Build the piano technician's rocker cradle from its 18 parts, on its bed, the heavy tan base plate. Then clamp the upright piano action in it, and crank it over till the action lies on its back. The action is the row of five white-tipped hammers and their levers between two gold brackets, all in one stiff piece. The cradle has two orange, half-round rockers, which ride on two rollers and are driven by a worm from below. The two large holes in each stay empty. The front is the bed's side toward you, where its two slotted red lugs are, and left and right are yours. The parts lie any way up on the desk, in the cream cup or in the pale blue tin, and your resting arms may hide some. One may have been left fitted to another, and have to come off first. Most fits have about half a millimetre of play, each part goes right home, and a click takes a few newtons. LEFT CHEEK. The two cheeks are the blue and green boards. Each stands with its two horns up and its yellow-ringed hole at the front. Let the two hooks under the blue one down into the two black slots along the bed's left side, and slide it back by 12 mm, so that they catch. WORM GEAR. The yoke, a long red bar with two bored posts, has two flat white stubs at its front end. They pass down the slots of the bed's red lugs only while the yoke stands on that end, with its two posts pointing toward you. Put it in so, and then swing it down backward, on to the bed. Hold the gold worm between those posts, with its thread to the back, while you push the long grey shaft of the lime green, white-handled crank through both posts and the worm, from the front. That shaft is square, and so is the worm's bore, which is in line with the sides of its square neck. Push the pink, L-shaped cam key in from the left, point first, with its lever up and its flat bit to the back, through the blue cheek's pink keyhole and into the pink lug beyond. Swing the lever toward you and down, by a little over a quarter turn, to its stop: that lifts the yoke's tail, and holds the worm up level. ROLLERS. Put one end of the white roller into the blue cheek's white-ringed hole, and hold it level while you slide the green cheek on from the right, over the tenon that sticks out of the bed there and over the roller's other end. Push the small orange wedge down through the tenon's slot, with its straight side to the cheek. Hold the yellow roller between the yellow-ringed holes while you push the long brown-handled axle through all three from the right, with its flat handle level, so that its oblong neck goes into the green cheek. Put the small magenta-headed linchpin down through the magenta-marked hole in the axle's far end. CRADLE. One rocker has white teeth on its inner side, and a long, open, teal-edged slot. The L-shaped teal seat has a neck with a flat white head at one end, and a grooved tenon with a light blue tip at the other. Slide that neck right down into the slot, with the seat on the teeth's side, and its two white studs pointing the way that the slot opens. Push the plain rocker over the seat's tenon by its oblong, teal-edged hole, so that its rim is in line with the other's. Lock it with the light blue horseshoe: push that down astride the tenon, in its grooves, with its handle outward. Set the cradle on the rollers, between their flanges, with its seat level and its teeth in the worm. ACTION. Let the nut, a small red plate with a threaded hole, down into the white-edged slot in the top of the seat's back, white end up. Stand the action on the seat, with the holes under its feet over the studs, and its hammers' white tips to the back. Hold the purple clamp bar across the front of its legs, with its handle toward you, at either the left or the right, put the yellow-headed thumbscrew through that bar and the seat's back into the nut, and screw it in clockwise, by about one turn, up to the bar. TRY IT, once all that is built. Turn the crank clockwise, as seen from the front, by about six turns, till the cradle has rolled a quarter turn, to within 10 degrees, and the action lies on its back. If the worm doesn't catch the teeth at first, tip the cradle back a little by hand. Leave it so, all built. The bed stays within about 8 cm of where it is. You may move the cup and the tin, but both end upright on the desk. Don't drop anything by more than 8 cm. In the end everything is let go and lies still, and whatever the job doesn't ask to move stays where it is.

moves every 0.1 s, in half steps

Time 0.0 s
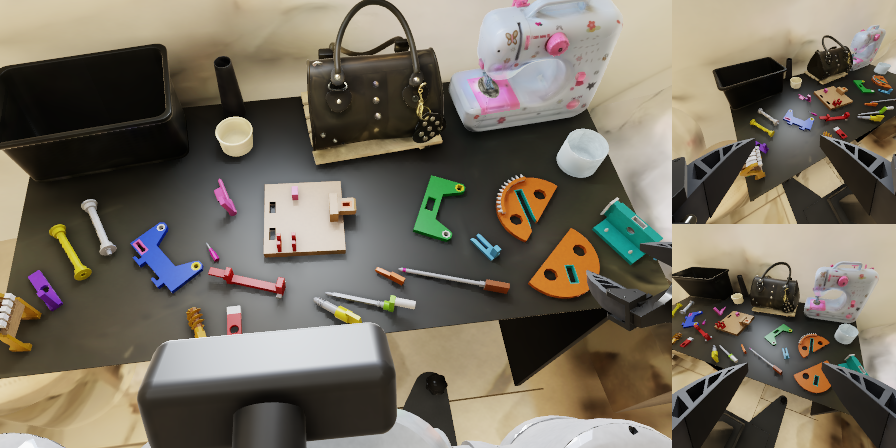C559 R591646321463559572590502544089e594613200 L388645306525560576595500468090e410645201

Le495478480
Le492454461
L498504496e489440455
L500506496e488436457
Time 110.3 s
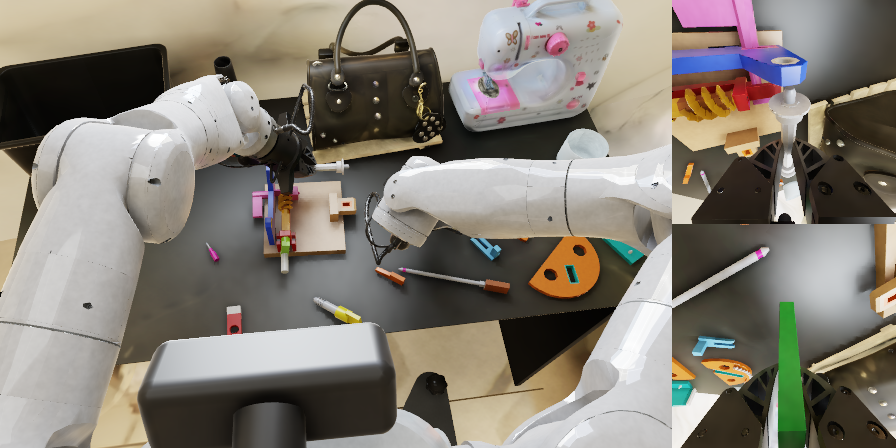C559 R544692374524583550419489557010e588597311 L493696396548584525495474596013e454593315

hold
L500504498
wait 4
L498502498
L496500498
L494500500
L492500500
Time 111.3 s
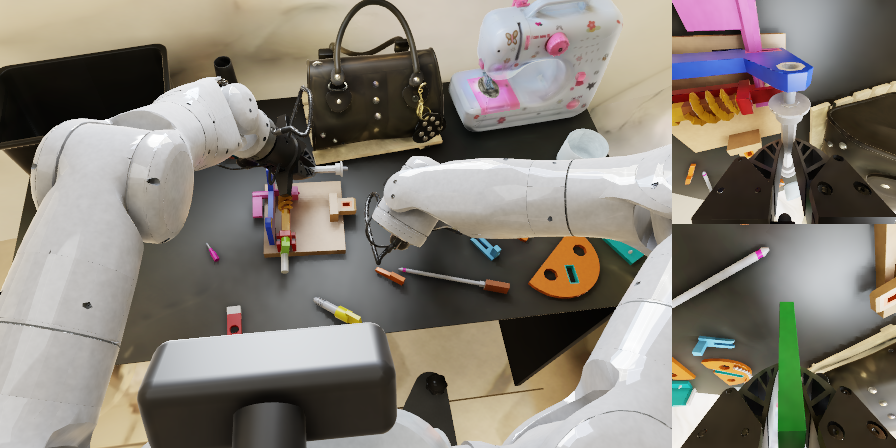C559 R544692374524583550419489557010e588597311 L492697395548584525495474597014e453593315

L492498500
L492498502
L490496503
L490498501
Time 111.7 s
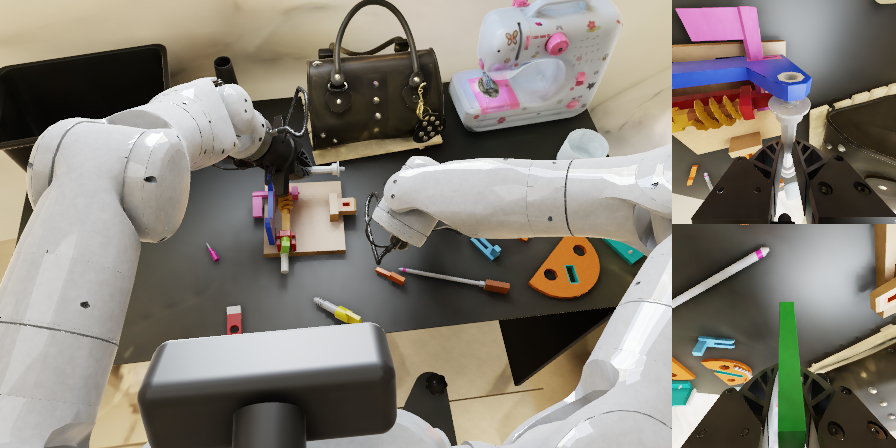C559 R544692374524583550419489557010e588597311 L490697395548584525495474597014e453593315

L490498501
L490498499e484494501
L490500499e484494501
L492500502
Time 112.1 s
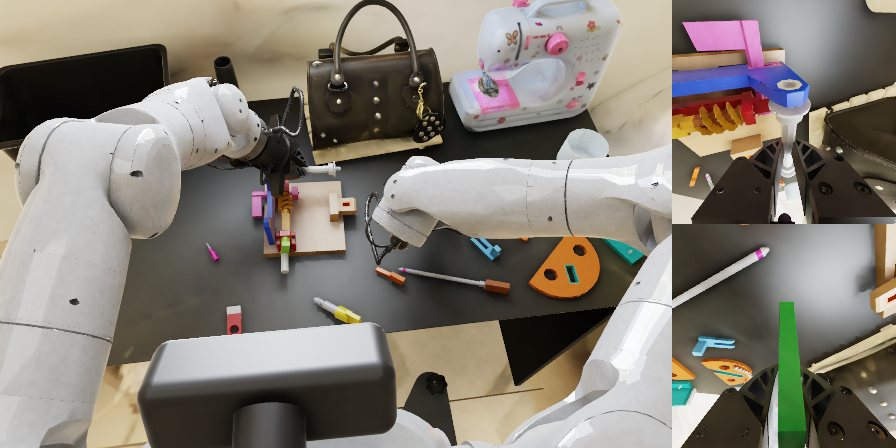C559 R544692374524583550419489557010e588597311 L489696395548584525495474596014e451592316

hold
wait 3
R486506507502490498491
R471512512504478496491
R443526521507458490491
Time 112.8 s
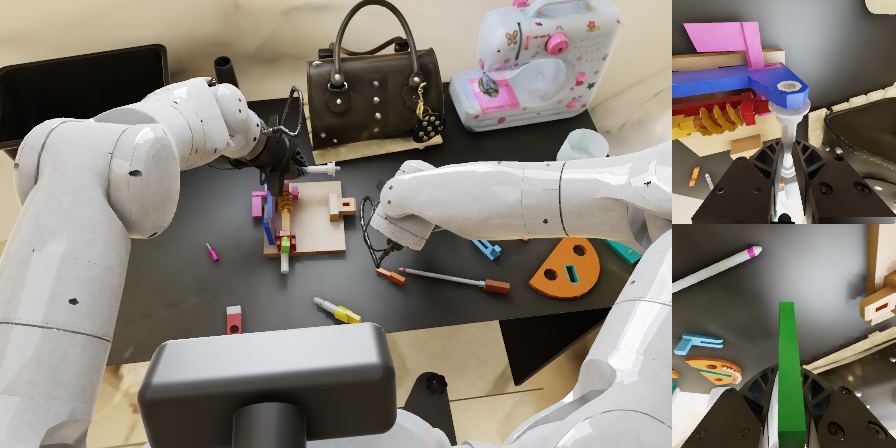C559 R539693376519581555412489546010e586597312 L488696395548584525495474596014e450592316

R420538530511442487491
R408542531513436485491
R410542531515438483491
R427530522513456485491
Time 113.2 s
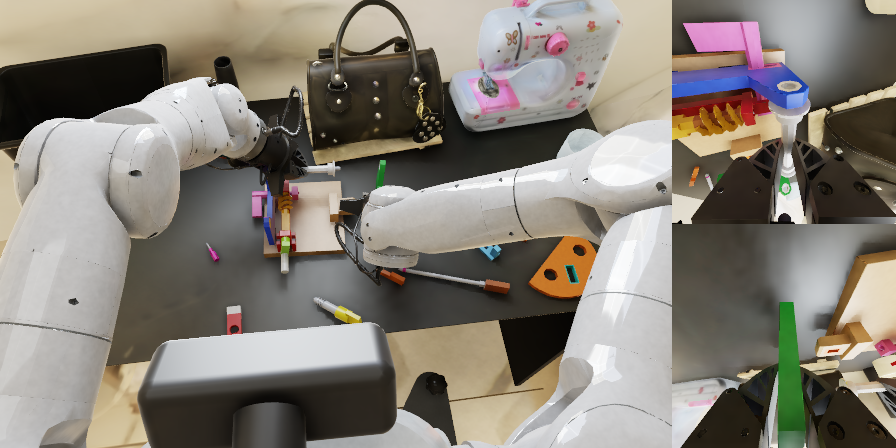C559 R521700383500574568400496504010e577600317 L488696395548584525495474596014e450592316

R443522511509472488491
R462512506504486494491
R480506501
R494502500
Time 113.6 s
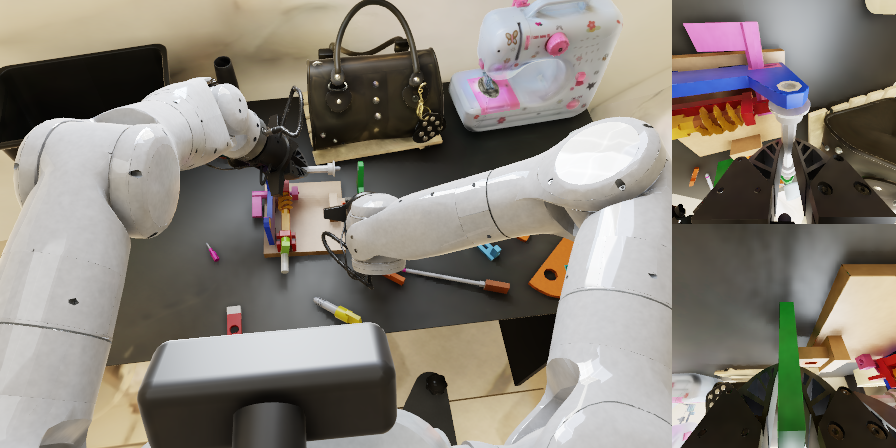C559 R514702384496572569400499494010e571602320 L488696395548584525495474596014e450592316

hold
hold
hold
R498500500
R496498500502498500491
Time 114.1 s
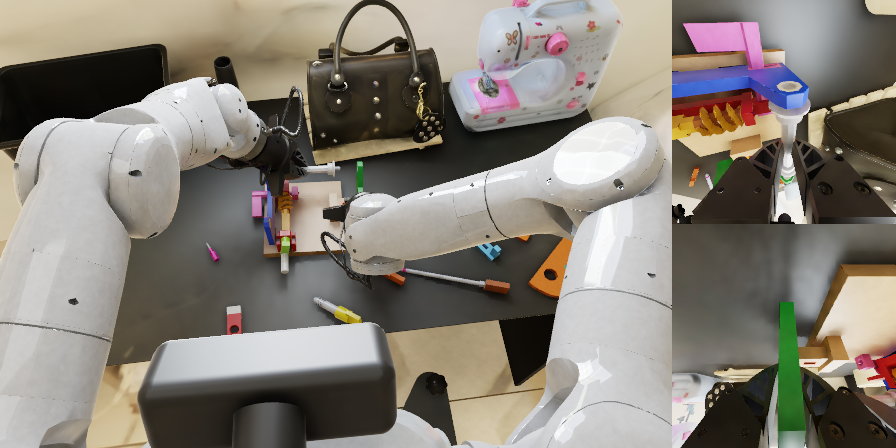C559 R514702384496572570400500494010e570602320 L488696395548584525495474596014e450592316

R494498500504498502491 L500498498
R492500498
R490502495
R488500497
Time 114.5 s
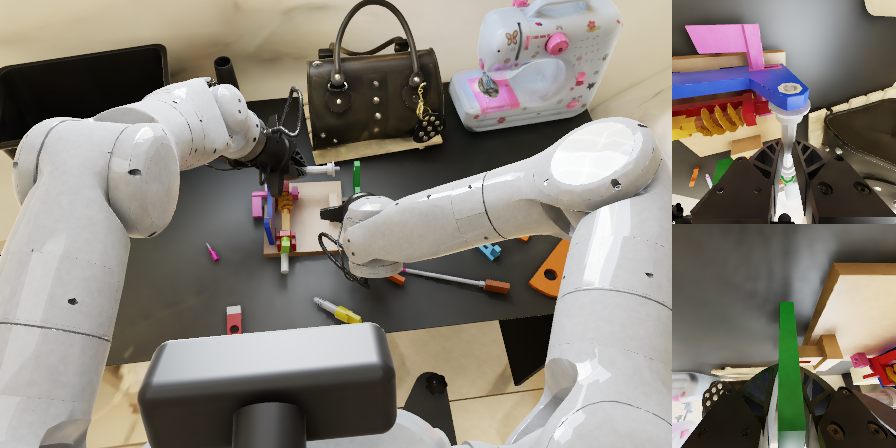C559 R512702384495571571400499494010e570602320 L488696395548584525495474596014e450592316

R488500499
R488500499
R490500499
R490500499
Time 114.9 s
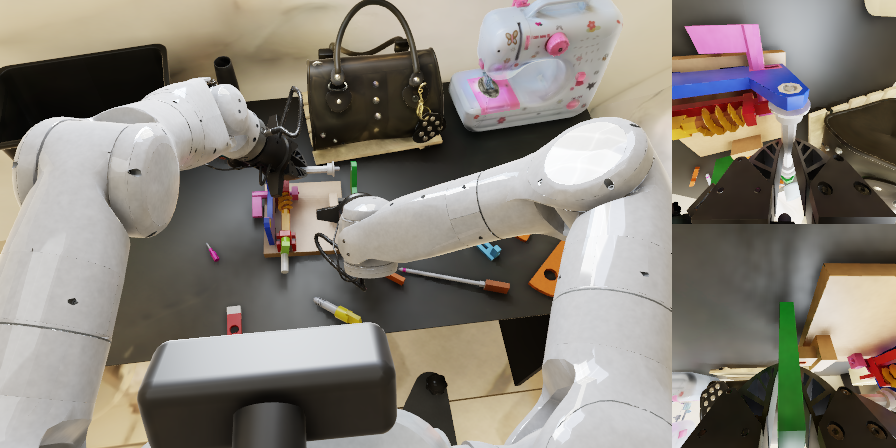C559 R511702384495571571400499494010e569602321 L488696395548584525495474596014e450592316

R492500500
R496498500
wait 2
R498500500
R496500500
R492500500
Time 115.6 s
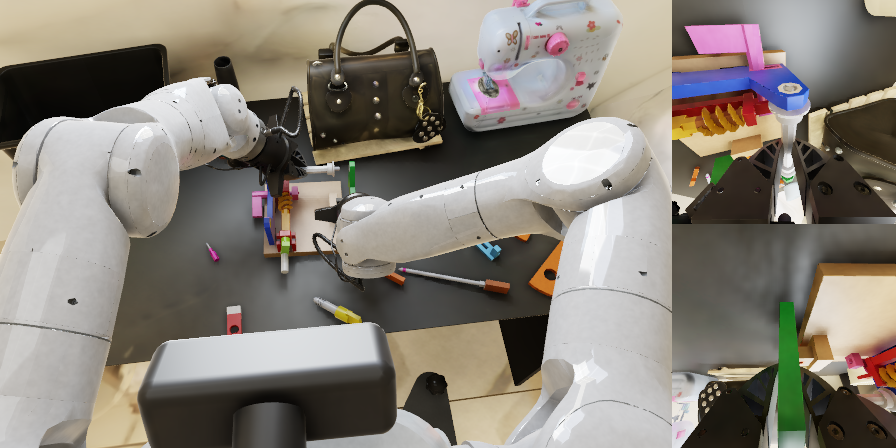C559 R510702384495571570400499494010e568602321 L488696395548584525495474596014e450592316

R488498499
R488498499
R486500499
R486500499
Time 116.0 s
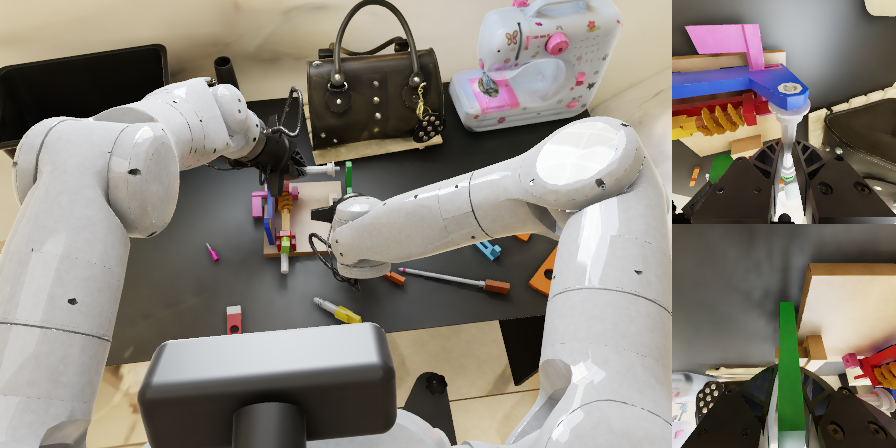C559 R508702384495571570400499494010e567603321 L488696395548584525495474596014e450592316

R490498499
R496498500
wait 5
R496500500
R494500500
R492500500 L502500500
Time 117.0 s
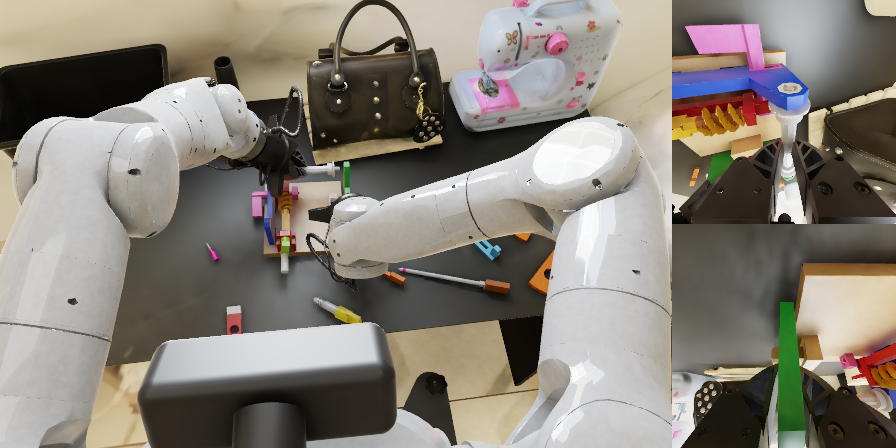C559 R507702384495571570400499494010e566603321 L488696395548584525495474596014e450592315

R490500499
R488500499
R488500499
R490500499
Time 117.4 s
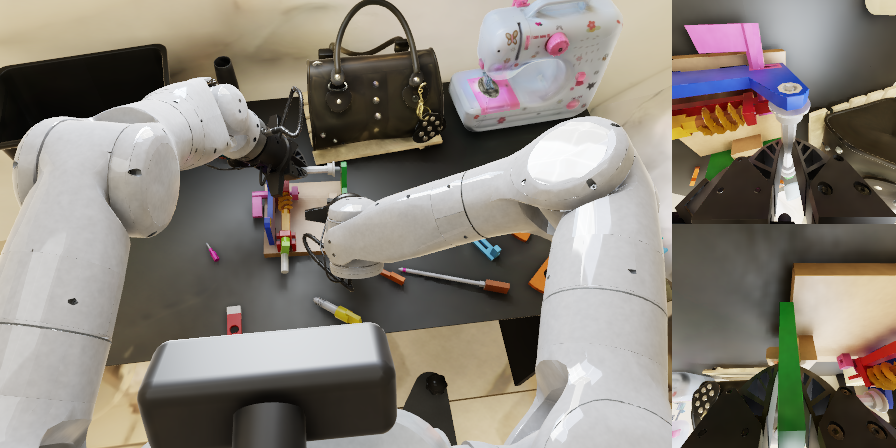C559 R506702384496571570400500494010e565603322 L488696395548584525495474596014e450592315

R490500499
R490500499
R492500500
R492500500
R492500500
R492500500
R492500500
R492500500
R492500500
R492500500
R492500500
R492500500
R492500500
R492500500
R492498498502496502491
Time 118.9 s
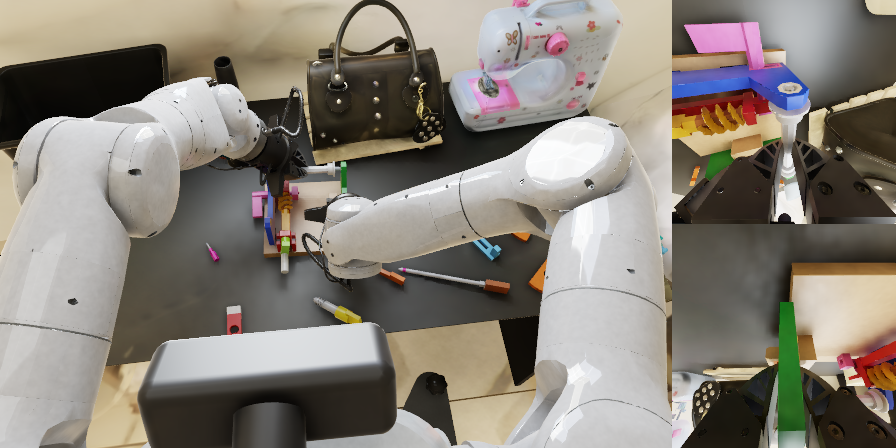C559 R506702384496571571400500495010e565603322 L488696395548584525495474596014e450592315

R492496498502494504491
R494498498
hold
hold
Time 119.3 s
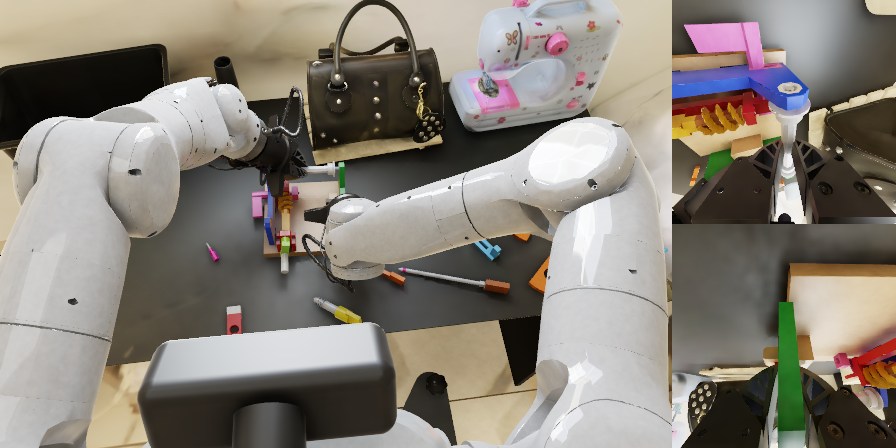C559 R505702384494570571400498493010e565603322 L488696395548584525495474596014e450592315

hold
R498498500500500500491
hold
R496500500
R498500500500502498491
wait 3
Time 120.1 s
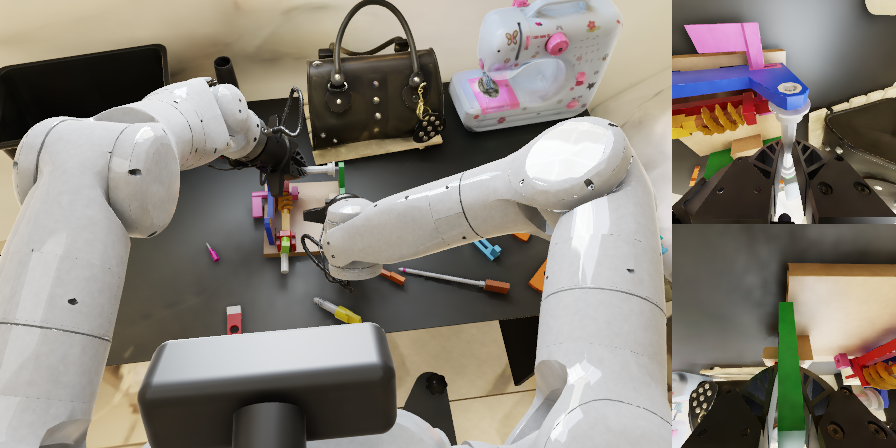C559 R505702384495570571400499494010e564603322 L488696395548584525495474596014e450592315

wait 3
R496500500
R494500500
R492500500
R490500499
R490500499
